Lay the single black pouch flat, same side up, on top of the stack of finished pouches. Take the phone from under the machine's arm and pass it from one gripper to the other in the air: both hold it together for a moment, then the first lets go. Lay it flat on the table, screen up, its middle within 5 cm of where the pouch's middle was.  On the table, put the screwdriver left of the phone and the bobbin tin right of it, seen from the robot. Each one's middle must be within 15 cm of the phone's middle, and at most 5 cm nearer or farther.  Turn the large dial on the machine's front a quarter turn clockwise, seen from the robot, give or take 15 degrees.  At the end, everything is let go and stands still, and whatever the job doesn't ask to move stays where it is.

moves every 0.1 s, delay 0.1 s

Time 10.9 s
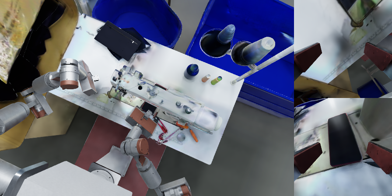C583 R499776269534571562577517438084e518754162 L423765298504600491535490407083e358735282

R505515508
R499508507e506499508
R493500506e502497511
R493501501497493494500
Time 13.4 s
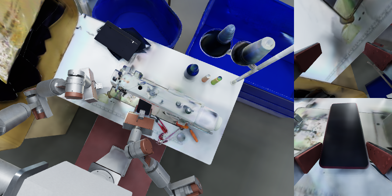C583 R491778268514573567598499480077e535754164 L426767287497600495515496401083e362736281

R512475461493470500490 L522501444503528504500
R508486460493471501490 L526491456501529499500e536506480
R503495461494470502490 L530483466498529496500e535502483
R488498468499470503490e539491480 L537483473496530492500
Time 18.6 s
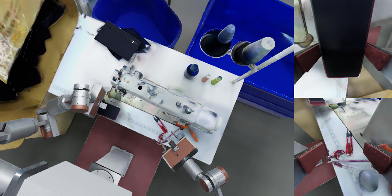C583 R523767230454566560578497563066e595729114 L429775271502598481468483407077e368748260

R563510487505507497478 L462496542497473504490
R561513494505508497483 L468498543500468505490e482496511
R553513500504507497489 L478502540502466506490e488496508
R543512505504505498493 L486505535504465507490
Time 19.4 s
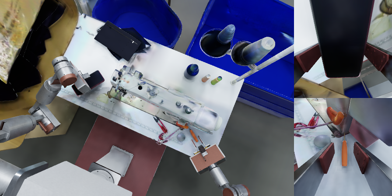C583 R560774228469561573585484550035e600713093 L408775301503600491562491422077e361748261

L491508503508471501490
L492512501507476500490
L495515500505484500490
L497518499503491500490
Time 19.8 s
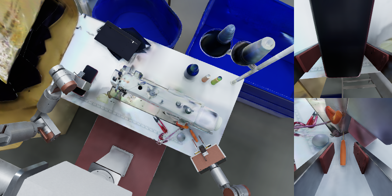C583 R561774228469561573585484550035e600714093 L405779303503600504588499453077e361752251

L498515499501496499490
L499512499500499500490
L500507500500499500514
L500501500500500500508
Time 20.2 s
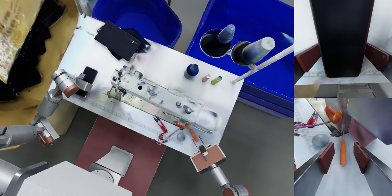C583 R561774228469561573585484550035e600714093 L405785303504600506591499459079e359754246

hold
hold
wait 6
R499506503 L500490501
R499512506500501500500 L501480501500502500500
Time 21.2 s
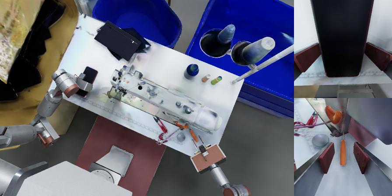C583 R561774228469561573585484550035e599714093 L404784303503600506591499459083e360753247

R498513506501501500495 L505483504498509502500
R497513506501500500495 L508488507497516504500
R497511505 L512493507496526504500
R498509505 L516497506495534504500
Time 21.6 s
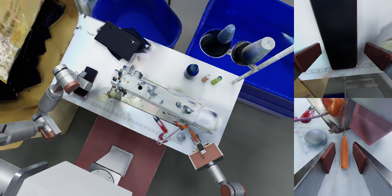C583 R560780230470561573586484549031e597718095 L407778304501600502581501442083e362750255

R499508505 L516493500496537502500
R498508504 L516487496497539500500
R498504502 L515487494497539499500
L515486494497539499500
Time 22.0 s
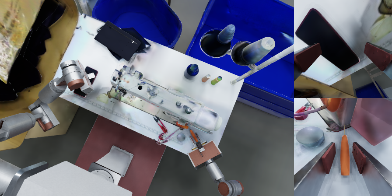C583 R559783232470560574586484549031e596721097 L414775303498600497535498407083e361745268

R500500500500500500480 L514485493497539499500
R500500500499500500480 L514484492497539499500
R500500500500500500492 L512486493497533499500
R500500500500500500494 L509488495497528499500
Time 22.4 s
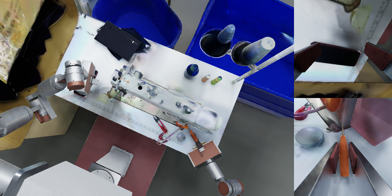C583 R559783232470561573586484549017e596721097 L421769300497600494476493403083e361738278

R500501500499500500495 L506491496498519499500
R501500501500500500495 L504494498499511499500
R500500500500500500505 L502497499499506499500
hold
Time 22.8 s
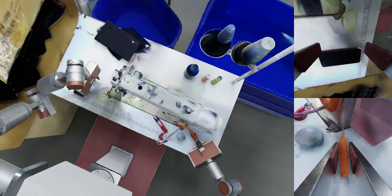C583 R559783232470561574586484549016e596721097 L423765298496600492452491413083e362735282

hold
hold
R502495493
R505490485
R512491482499500501500
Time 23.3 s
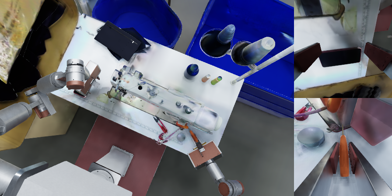C583 R560782231469561573586484549016e596719096 L423765298496600492451491413083e362734282

R517494481
R505490478498498502500
R493486475498495503500
R479482476499492504500
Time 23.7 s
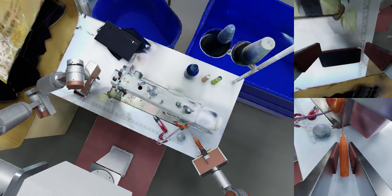C583 R563778222466561571585487552016e600711090 L423765298496600492451491413083e362734282

R468480477498491504500
R459485490499491503500
R453489502499492502500
R447494514500492502500
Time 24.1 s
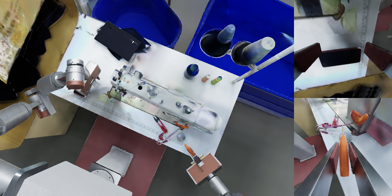C583 R548771214454561565578493562016e601708088 L423765298496600492451491413083e362734282

R448499523501492500500e481550533
R446501528500492501500e475554540
R446501530500493501500
R446502529499494502500
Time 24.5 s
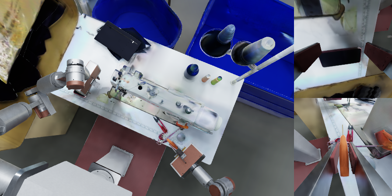C583 R525771223446561558570495571016e594726103 L423765298496600492451491413083e362734282

R447505528498494502500
R445504529497493503500
R446504528497493503500
R447501529499493501500e463527550
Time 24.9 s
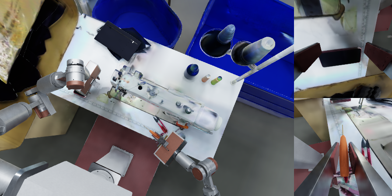C583 R502773235439561550563500577016e583742124 L423765298496600492451491413083e362734282

R449501528500492500500e463522549
R458506524501493500500
R468510520502495499500
R481512512501497499500
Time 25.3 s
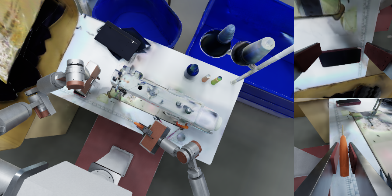C583 R483776246434561543555500583016e570750142 L423765298496600492451491413083e362734282

R491513505
R496513502
R498511501
R499506501
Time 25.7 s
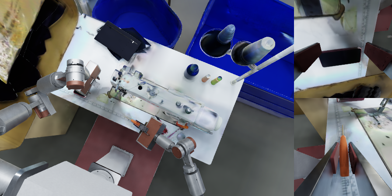C583 R479781249434562543553499585016e567751145 L423765298496600492451491413083e362734282

hold
R500499500500499500514
R500499500500499500514
R500500500500500500506
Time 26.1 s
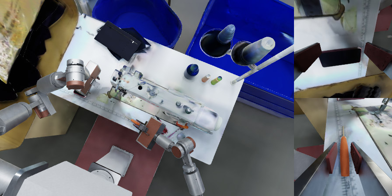C583 R479782249433561542553499585027e566751145 L423765298496600492451491413083e362734282

hold
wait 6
R504491498 L502502491500499501500
R508481495 L503504482499498501500
R513477494500503500500 L506506467497496501500
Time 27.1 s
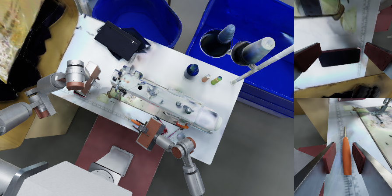C583 R479780248433562542553500585029e567751145 L423765296496600492453491412083e363735281

R516476493500506500500 L509508455496494501500
R527483488500509499500 L513508448497495501500
R537488484500511498500 L515509444497496501500e513514475
R548491479500513498505 L522507446498497500485e516510478
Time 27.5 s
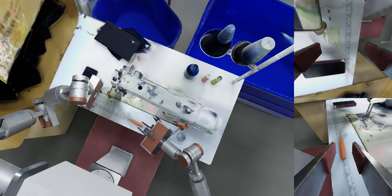C583 R489771244438562549562499579029e573748138 L428768277495599487460486409083e369742271

R556492475500515498505e515486444 L529503451499498498485
R561495474500516498512e513482438 L540501459500500496480
R559497475500516500511 L547500467500502495484
R559505476500516501514 L552502475500503493479
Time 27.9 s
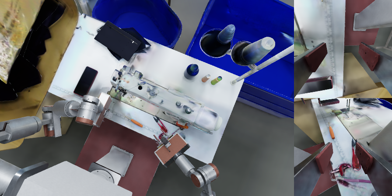C583 R513767234452563562578498563043e579742115 L441770257499599485461486409059e379744262

R560509480501516501511 L556504481500504492483
R551516484500514501508 L555506488501505491487
R543518489501512501505e495483466 L556508491501506490492
R528514494501508501500e492492479 L546508494501506491500
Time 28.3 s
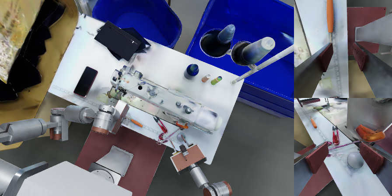C583 R536771227466561572590498544059e584730095 L465773249510598486453492412037e389742258

R516511495500506502500 L538508496502505492500
R508505498 L526506498501503494500e507500491
R502500500 L516503499500502496500e505502490
L508502499
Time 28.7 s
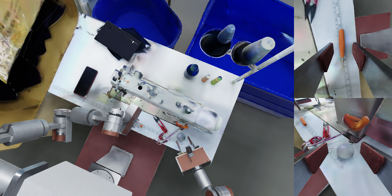C583 R543774226470559575593500537060e581728089 L480775248520597487447499415035e394741257

L502500500
hold
hold
R500506503 L501507499500499500500
R499512507 L502513498
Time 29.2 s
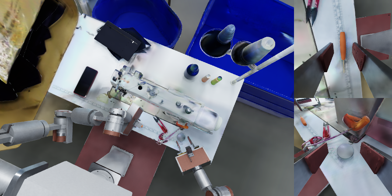C583 R543775226470560575593500537060e581728089 L481776248521597486447500415035e394741256

R499512508 L501514498500498500495
R499512508 L501513499500498500495
R498511507 L501513499
R498509505 L501511500e499505489
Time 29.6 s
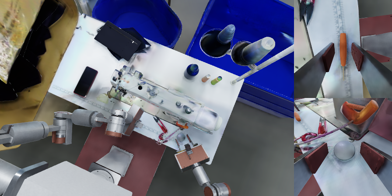C583 R542781229470560574593500537060e579731091 L483781247522597487449500414031e393742254

R498508504 L501510500e500505488
R498508504 L501509499
R499504503 L500504499
hold
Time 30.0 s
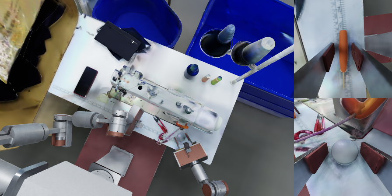C583 R542784230470560574593500537060e578733093 L482785247521597487449500414031e392744251

R500500500500500500477 L500500500500500500479
R500500500500500500477 L500500500500500500479
R500500500500500500491 L500500500501500500492
R500500500500500500493 L500500500500500500495
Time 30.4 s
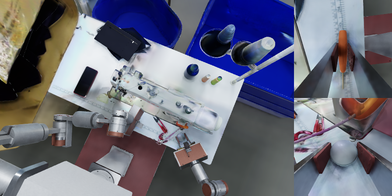C583 R542784231470560575593500537045e578733093 L483786247521597487449500414016e392744251

R500500500500500500493 L500500500500500500495
R500500500500500500493 L500500500500500500495
L500500500500500500505
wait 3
R499491495499500501490 L496492501500499501500
R499482491498500502490 L492483502501498501500
R488477488492500507490 L477481506502493502500
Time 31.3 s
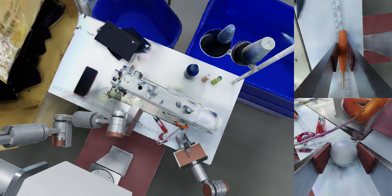C583 R541781230470560574593501537045e578733094 L481783247521597487450500414015e391744251

R477474485487501513490 L464481509503489502500
R463477494485501513490 L453487514504485504500
R452481504483502513490 L445494519505481505500
R445483517485502510490 L445497528505478506500e476513488
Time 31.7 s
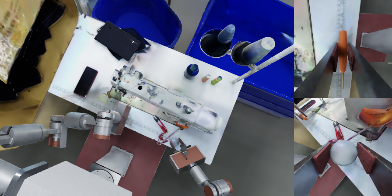C583 R529772225460568561591526531045e578737102 L465776252518598496468502405015e385747250

R444487523487502506490e461540574 L449498534503477507500e482509491
R442487528491501503490e453535575 L454499539502476506500
R441489528493501502490 L459500543501477505500
R441490527495502500490 L462500547501477503500
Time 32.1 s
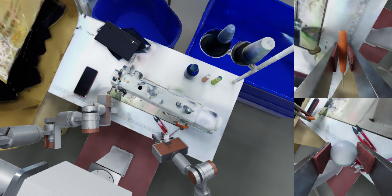C583 R505767235456575549590539522045e562752130 L444775268509600505502505400015e377751248

R442491525497501498490 L465500548501477502500
R439493525499500497490 L465499551500476501500
R439494524500500497490 L466499552499477500500
R441497522502500496490e447499530 L466500550500477498500e482496518
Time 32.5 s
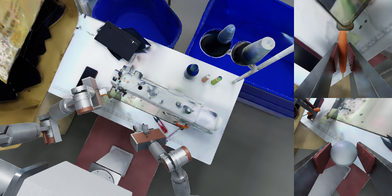C583 R480765246459578547591537518045e543756153 L428775289504600507536505407015e371750252

R439497522504499495490e447497523 L465500550500475498500e481496517
R438500522507498495490 L462500549500475497500
R440504522508498495490 L461500546501475496500
R441506524511497495490 L457502538504474495500
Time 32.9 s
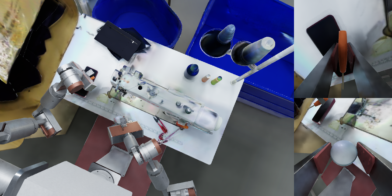C583 R455765255464578552593528522045e523754164 L413776310505600508568503427015e363749258

R443508526513495495490 L455502530506475493500
R449509533514494495490 L461509519506481494500
R456510540515494494490 L469514509506486495500
R470514547513494493490e494488529 L481516503503492497500e492508475
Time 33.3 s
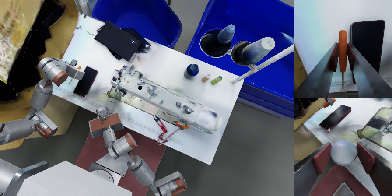C583 R432769268466569564593516533045e513751170 L396778322509598519588501453015e355751253

R482513551512494494490e498487532 L492516501501496499500e500505482
R489514543509495496490 L497514501
R494520532505497497490 L498512500
R496517520503499498490 L499506500
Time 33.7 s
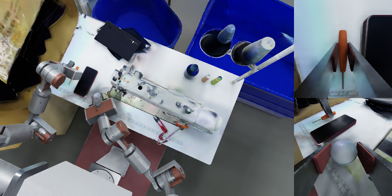C583 R425776288466561571591503541045e511747180 L392784323510597522591500459015e352754246

R497512511e491498499
R497511507e491500497 L500500500500500499515e506501495
R498509506501500500490 L500500500500500499515e508501495
R499505502 L501500500500500500506
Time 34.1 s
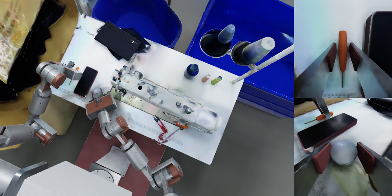C583 R424781293466560573591500542045e509745182 L391785323511597522591499459027e352754245

hold
R500500500500500500514
R500500500500500500512
hold
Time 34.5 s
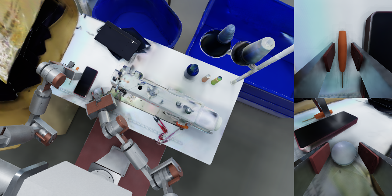C583 R424782294467560573591500542055e508745182 L391785323511597522591499459029e353754244

hold
hold
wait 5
R501491496 L500493500
R502481491 L500486500
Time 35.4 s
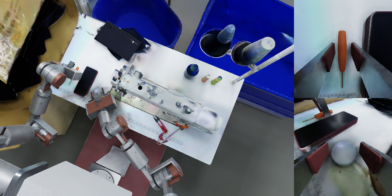C583 R423781293466560573591500542057e508746182 L391785323510597522591499459029e354754245

R499481489503500497500 L502481505
R495482488505500496500 L504479510
R502489486505500496500 L508481517
R512496486505501495500 L510484521e517491521
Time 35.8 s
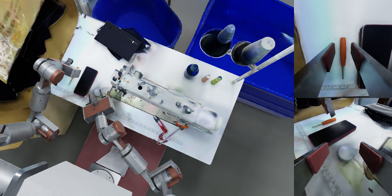C583 R423773289468557576591494542057e508747178 L392777326510597522591500459029e357752250

R532500482504503494500e510514470 L508488517e515493515
R546501477503504495500e518517462 L506493511
R553500475502505495500 L502496506
R557499474502506494500 L500499501
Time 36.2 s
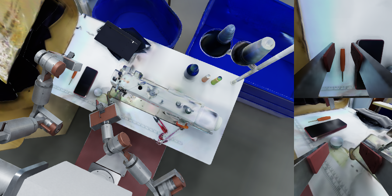C583 R437772280476554581591485538057e514753166 L395773332510597522591500459029e361749257

R559498475504506493500
R558497474504506493500
R558493475504507492500e518507457
R559493476505508491500e514505455
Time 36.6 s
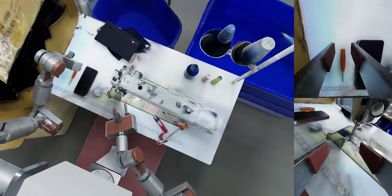C583 R462769269489551585592473528057e527757152 L395773332510597522591500459029e361749257

R559492474506508490500
R558491474506508489500
R557490474507508489500
R557489475509508488500
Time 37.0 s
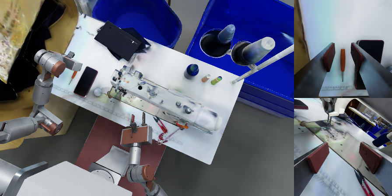C583 R487765259508543590589457513057e535758134 L395773332510597522591500459029e362749257

R557488474510509487500e515493451 Le505500498
R556486473511509486500e512490450 Le506500498
R555487471512509486500
R555486470513509486500
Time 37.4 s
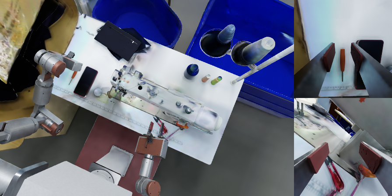C583 R512759247527525593580441492057e542755115 L395773332511597522591499459029e363749256

R546488473511507487500
R538489478510506488500e512488473
R526493484507504492500e504491479
R516495490504502495500
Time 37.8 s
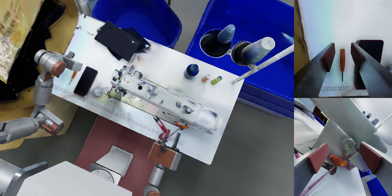C583 R530754237539503592567431474057e549750103 L395773332511597522591499459029e363749256

R508499495
R502500499
hold
hold
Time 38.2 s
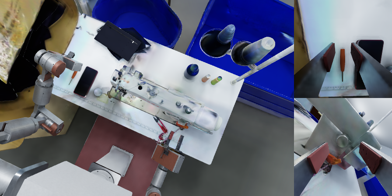C583 R533753235540500592565430471057e551749101 L395773332511597522591499459029e363749256

R504502509
R508503517
R510502521
R509502522
R508501518
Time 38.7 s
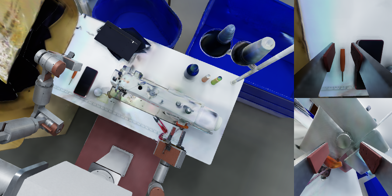C583 R536755242540501591565429472057e551750104 L395773332511597522591499459029e363749256

R506500515
R506500513e495503507
R505500512e495503506
R502500506
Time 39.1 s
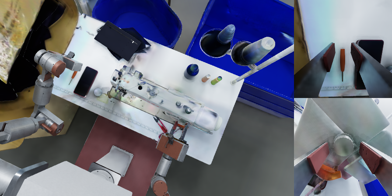C583 R539755248541500591565429471057e551752109 L395773332511597522591499459029e363749256

hold
hold
hold
R499499501500500500491
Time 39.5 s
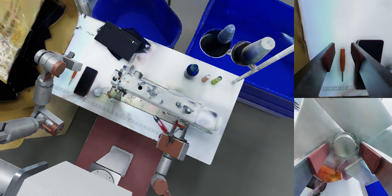C583 R540755249541500591565429472057e551752109 L395773332511597522591499459029e363749256

R499498502500500500491
R499499501500500500484
R499500500500500500487
R499500500500500500494
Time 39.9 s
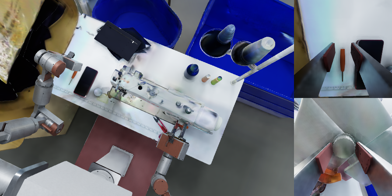C583 R540755249541500591565429471041e551752110 L395773332511597522591499459029e363749256

R500500500500500500495
R500500501500500500495
R499500501500500500495
R499500500503500507505
R500500500507500514500
R500500500512500527500
